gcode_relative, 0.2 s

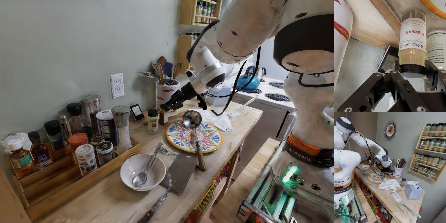R 546 124 105, 58 46 -67, -69 71 -12, 42. Camera 28 646 459, 62 -63 -46, -69 -72 5

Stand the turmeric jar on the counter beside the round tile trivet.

G91 G1 X0.1 Y0.0 Z0.4 A0.2 B-0.1 C0.0 S54.2
